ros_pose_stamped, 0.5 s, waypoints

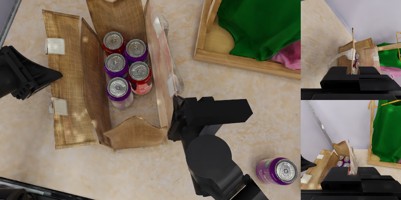R 302 -21 246, 88 38 -29, 33 -92 -23, 1. L 312 252 208, 76 -37 -53, 24 -60 76, 3. Camera 147 -3 762, 27 6 -96, 22 -98 0
right_pose: {position: {x: 0.3020, y: -0.0208, z: 0.2455}, orientation: {x: -0.801, y: -0.069, z: -0.563, w: 0.192}}
right_gripper: {position: 0.0012}
left_pose: {position: {x: 0.3118, y: 0.2518, z: 0.2075}, orientation: {x: 0.828, y: 0.285, z: 0.342, w: 0.341}}
left_gripper: {position: 0.0032}

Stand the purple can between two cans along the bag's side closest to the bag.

right_pose: {position: {x: 0.2948, y: -0.0273, z: 0.2516}, orientation: {x: -0.797, y: -0.069, z: -0.569, w: 0.189}}
right_gripper: {position: 0.0000}
left_pose: {position: {x: 0.3030, y: 0.2463, z: 0.2066}, orientation: {x: 0.832, y: 0.282, z: 0.330, w: 0.345}}
left_gripper: {position: 0.0000}
